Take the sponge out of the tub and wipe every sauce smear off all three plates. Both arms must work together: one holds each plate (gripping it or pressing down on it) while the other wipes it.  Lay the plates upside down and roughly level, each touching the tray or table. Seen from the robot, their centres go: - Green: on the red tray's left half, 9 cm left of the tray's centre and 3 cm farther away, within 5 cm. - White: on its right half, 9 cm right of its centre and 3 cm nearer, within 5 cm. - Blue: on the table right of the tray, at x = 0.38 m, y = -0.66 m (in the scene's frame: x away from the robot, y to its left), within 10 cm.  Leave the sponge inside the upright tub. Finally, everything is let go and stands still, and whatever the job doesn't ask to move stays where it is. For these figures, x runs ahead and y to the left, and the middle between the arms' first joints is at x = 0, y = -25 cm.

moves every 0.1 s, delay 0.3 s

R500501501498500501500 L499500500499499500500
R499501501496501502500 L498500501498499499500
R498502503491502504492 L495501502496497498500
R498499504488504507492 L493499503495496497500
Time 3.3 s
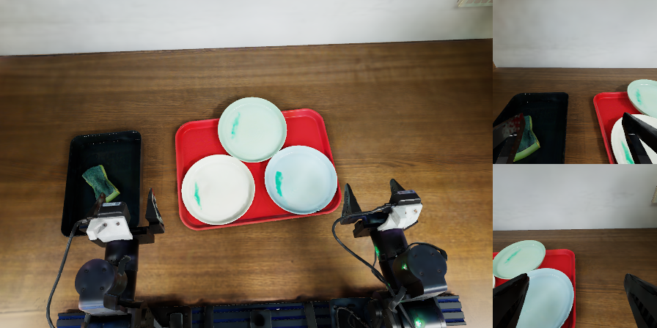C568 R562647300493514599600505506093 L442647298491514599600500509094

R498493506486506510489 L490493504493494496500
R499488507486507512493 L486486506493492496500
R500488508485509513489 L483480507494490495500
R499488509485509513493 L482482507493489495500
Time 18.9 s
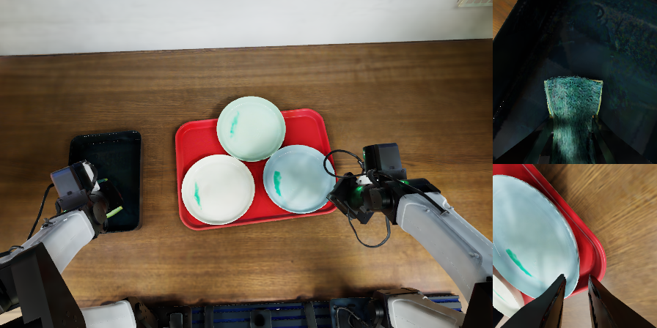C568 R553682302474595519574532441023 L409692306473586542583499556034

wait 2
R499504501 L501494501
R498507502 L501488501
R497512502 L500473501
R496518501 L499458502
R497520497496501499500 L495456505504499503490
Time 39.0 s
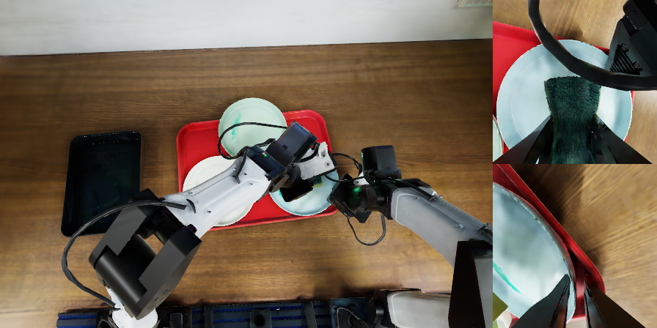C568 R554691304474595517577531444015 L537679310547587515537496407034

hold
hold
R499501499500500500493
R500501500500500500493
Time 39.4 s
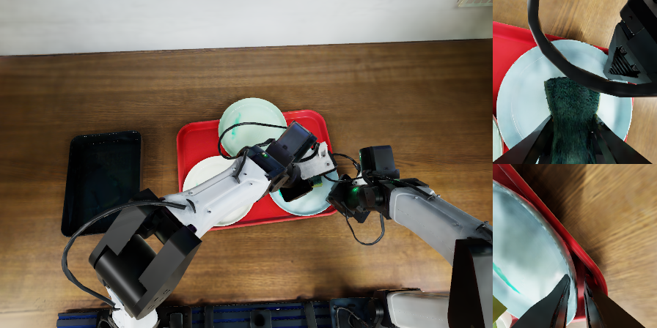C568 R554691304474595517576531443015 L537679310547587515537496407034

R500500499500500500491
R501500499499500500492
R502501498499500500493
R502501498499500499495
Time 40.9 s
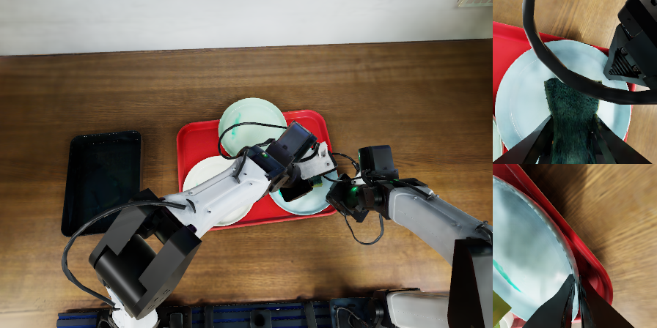C568 R553691304473595517576532444007 L538678310548586516537497407034

L495559483493502506490
L491551481493505506490
L488540482495508505490
L484531490496511504490
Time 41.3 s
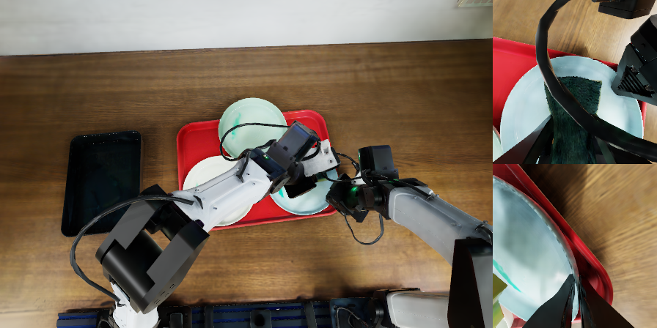C568 R553691304473595517577532444007 L541683313551583520537499407034

L480528497496514504490
L480526505496515504490
L484524510497515504490
L498517514499516502490
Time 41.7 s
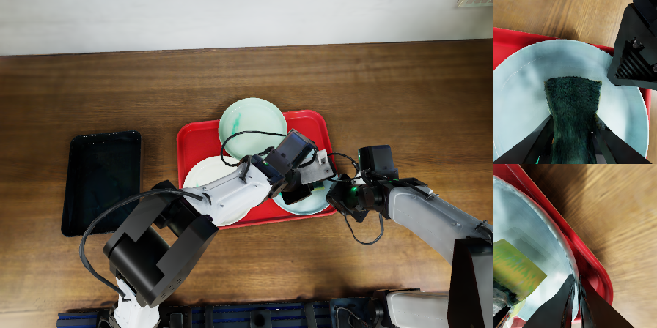C568 R553691304473595517577532444007 L539687311552584514529498404034

L504514515500516501490
L507514513499515501490
L507515510499513501490
L504515504499509500490
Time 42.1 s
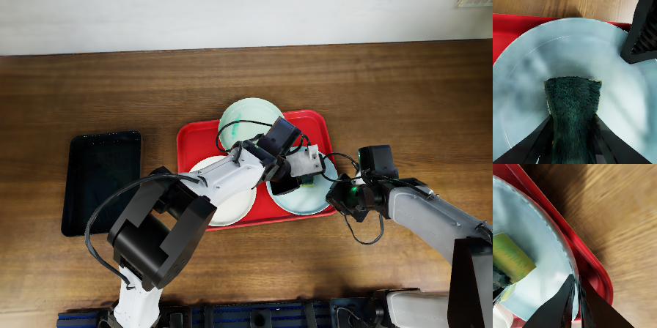C568 R553691304473595517577532444007 L536689315551586506517497402034

L500515498498505500490
L494516491497500501490
L491517487497496502490
L488517480496492502490
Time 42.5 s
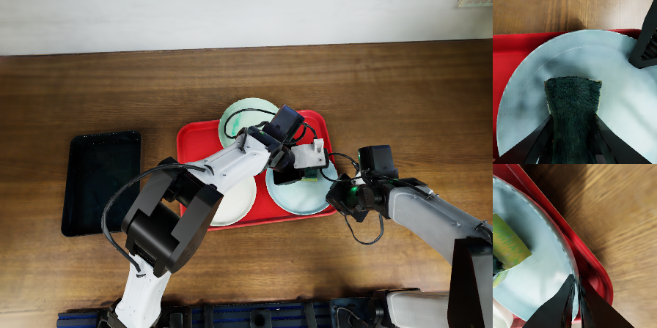C568 R553691304473595517577532444007 L538689318552585503508498400034

L486514473495489503490
L490515471494486504490
L497516470495486504490
L504516474495485504490
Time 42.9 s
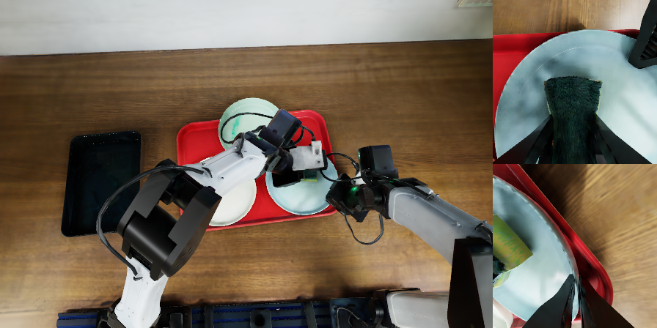C568 R553691305473595517577532445007 L536689316554584507513499401034

L506516476494485505490
L503504484495486505490
L500491490496488504490
L496475496497491503490
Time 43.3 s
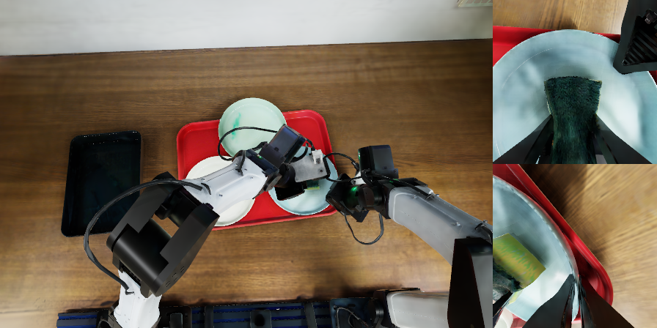C568 R553691305473595517577532445007 L540689311553584513525498403034

L497460504499494502490
L488459507502494500490
L477465508504493498490
L472480503503494500490
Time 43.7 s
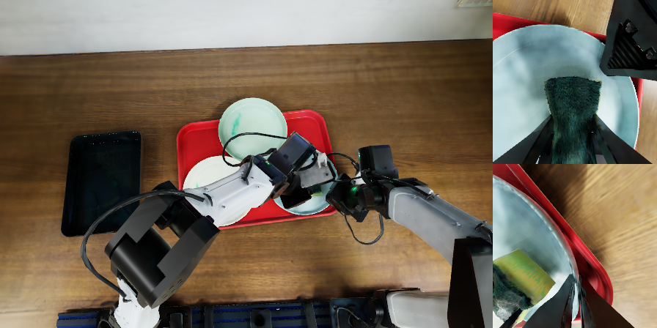C568 R553691305473595517577532445007 L538685307547588510534493406034

L459500498500492503490
L453514493498492504490
L449517491497492504490
L450512494499492503490
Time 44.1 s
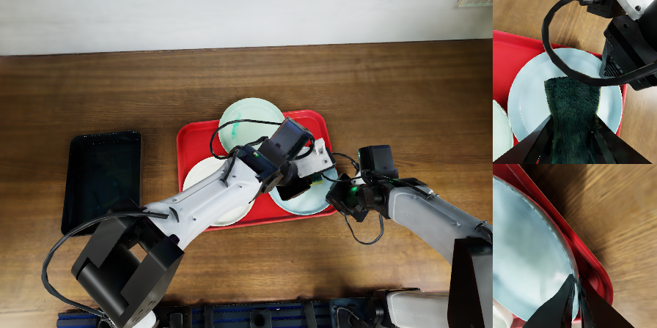C568 R553691305473595517577532445007 L534672309551584518538497408034

L452509494500492502490
L453510493500493502490
L453511492499494502490
L453512491499495502490
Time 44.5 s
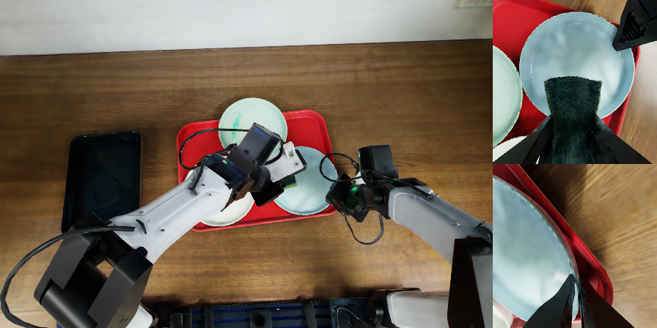C568 R553691305473595517577532445007 L518674308547585521547496412034

L456512490499496502490
L470511491
L475510491499499501490
L477511490498499501490
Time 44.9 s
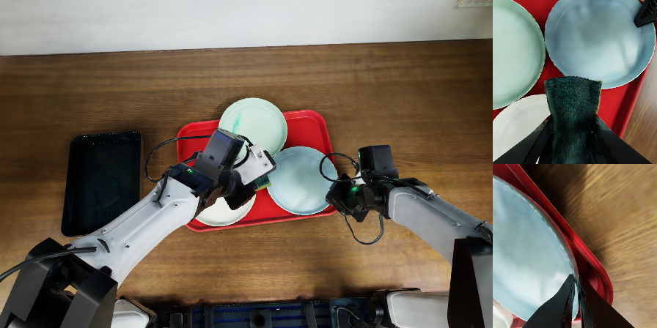C568 R553691305473595517577532445007 L503675307544586526556496417034

L476511490498498501490
L479511491
L482511490498500501490
L485511490
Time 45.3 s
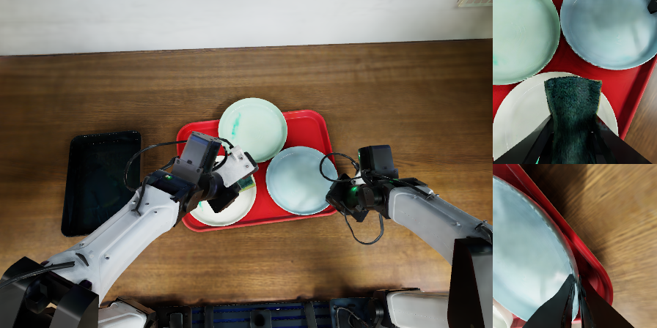C568 R553691305473595517577532445007 L495675306543585529559497419034

L490511490497501501490
L491511491497501501490
L490512490496500501490
L488512489496500502490
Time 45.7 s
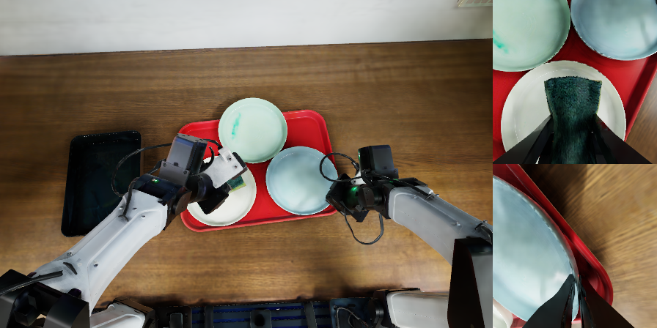C568 R553691305473595517577532445007 L491675306543585530560498420034

L487512489497500502490
L490512490497500501490
L493512490497501501490
L496512490496501501490
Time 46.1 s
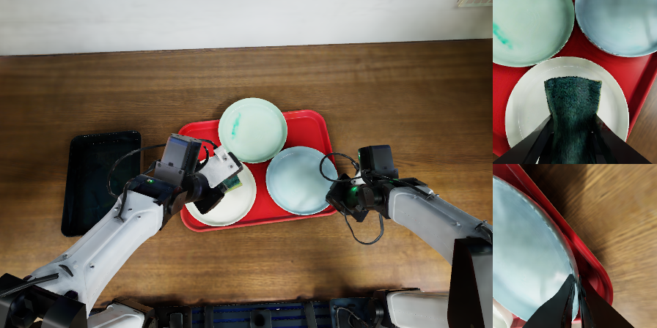C568 R553691305473595517577532445007 L489675306543585531561498421034

L497511491497501501490
L497511491497501501490
L497511491497501501490
L497509493
L498505497
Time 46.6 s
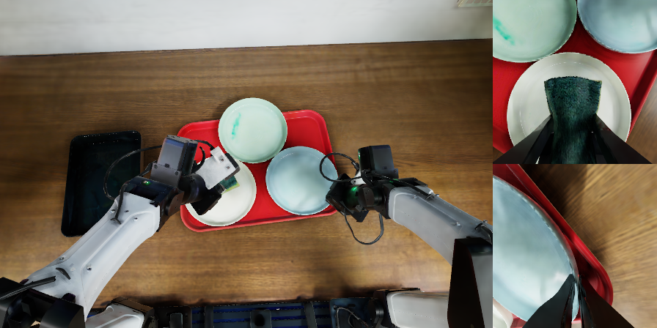C568 R553691305473595517577532445007 L487676305542585530561497421034

L499503499
hold
hold
R500498500
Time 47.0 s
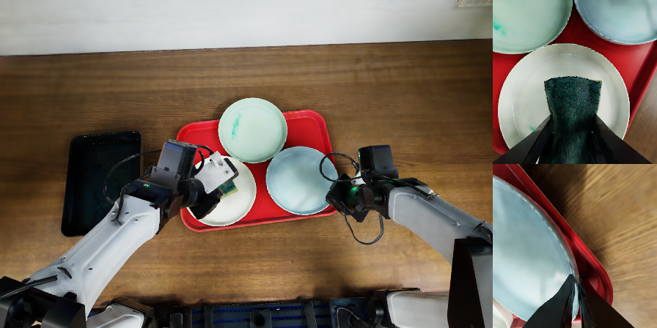C568 R553691305473595517577532445007 L487678304542586528561496421034

R500495501
R500489503
R499483504
R499471506
R498460509503500500494
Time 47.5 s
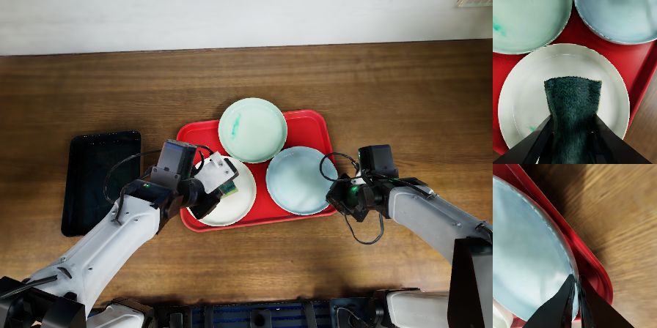C568 R553690304473595516577531444007 L487677304542586528561497421034

R500452515505496494494
R501446521508492489494
R502445527510489486494
R503446530511487485495
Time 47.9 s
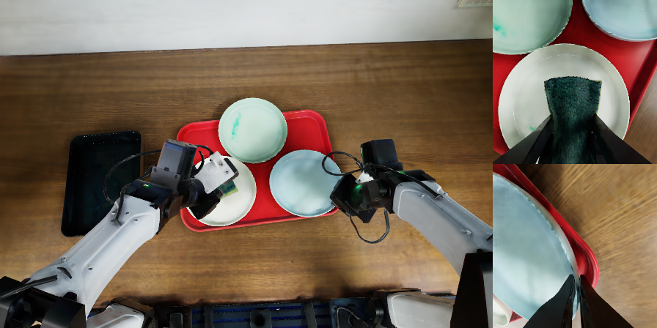C568 R556684301481598508579520441006 L487677304542586529561497421034

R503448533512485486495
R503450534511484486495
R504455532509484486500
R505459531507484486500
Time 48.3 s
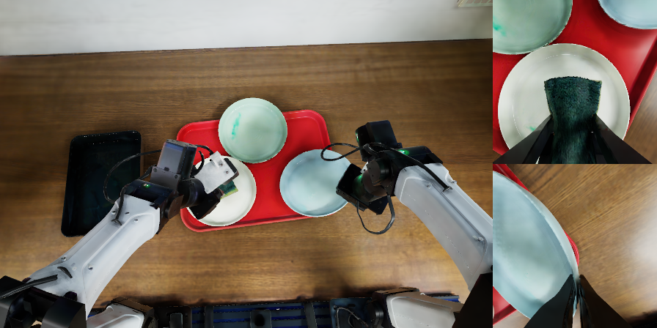C568 R562672303506600505586497449000 L487678304542586528561496421034

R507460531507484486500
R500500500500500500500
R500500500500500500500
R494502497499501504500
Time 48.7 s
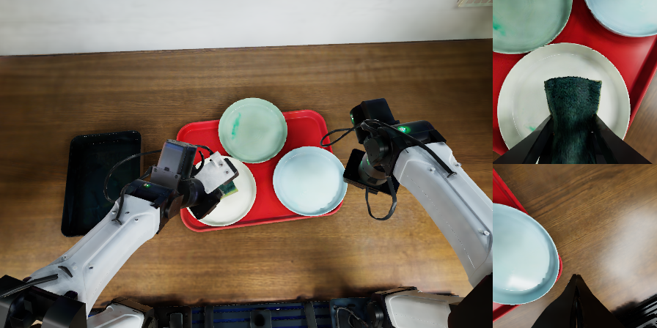C568 R568661309529595508589476461000 L487678304542586528561496421034

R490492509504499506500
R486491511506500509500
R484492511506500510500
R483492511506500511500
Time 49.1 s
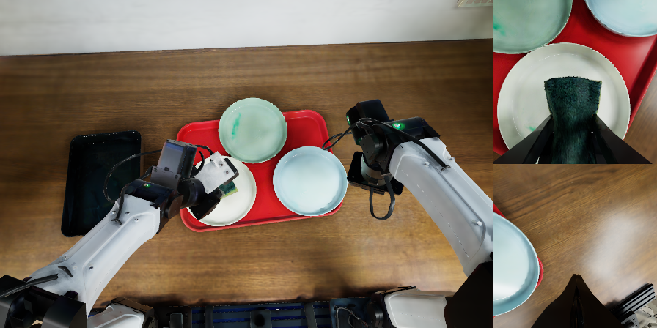C568 R572663306538593503586466463000 L487678304542586528561496421034

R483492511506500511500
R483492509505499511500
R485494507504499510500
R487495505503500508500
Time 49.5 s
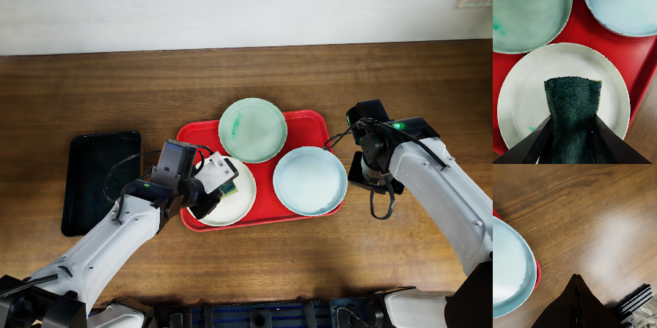C568 R572663307538593504586466463000 L487678304542586528561496421034

R491496503502500506500
R494498502501500504500
R497499500
hold
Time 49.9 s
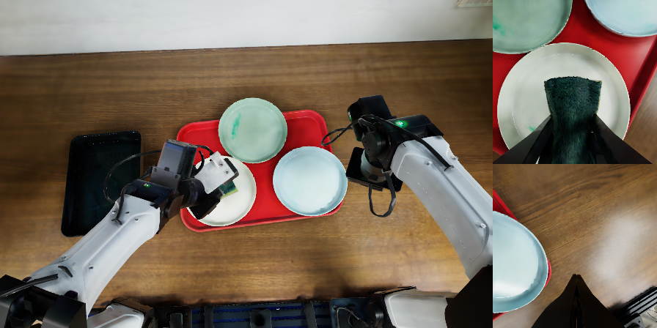C568 R569662309531595506588473462000 L487678304542586528561496421034

hold
hold
hold
R500501502500498501514
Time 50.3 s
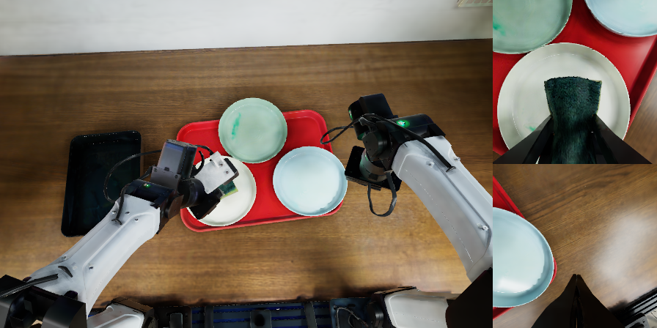C568 R568662309529595506589476462000 L487678304542586528561496421034

R499502503500497502506
R497505505499493506500
R495508506498490509500
R494511508497486513507
R492515508496483515507
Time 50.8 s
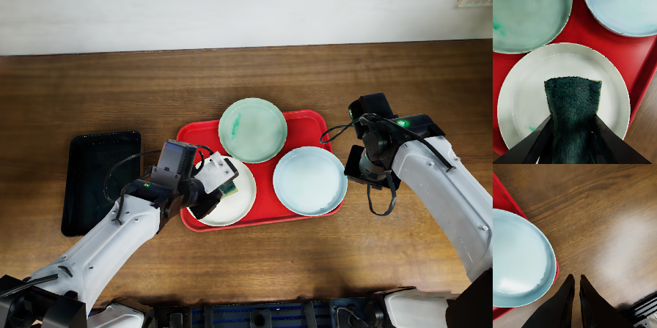C568 R567662310527596509590478463002 L487678304542586528561496421034

R490518508495481517508
R488521506493479517500
R487522506493479518507
R486520508494478519505
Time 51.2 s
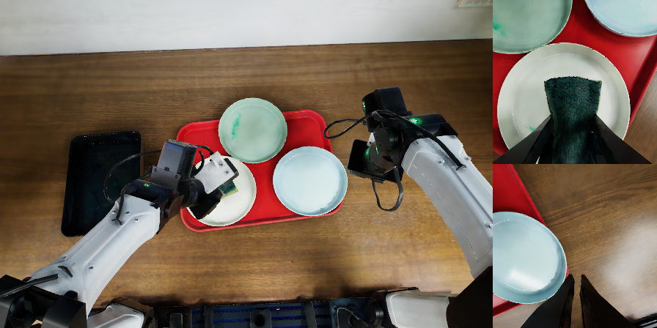C568 R566663315512598513596492473010 L487678304542586528561496421034

R486517510496479518506
R487516509497481517500
R488514507497484515500
R491511503497488510500
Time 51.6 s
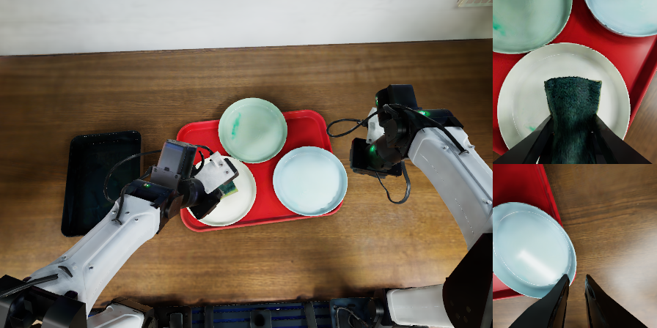C568 R563668318493599509599507490019 L487678304542586528561496421034

R492510502498490509500
R493510502497490509500
R494512503497490510500
R495512502497492509500
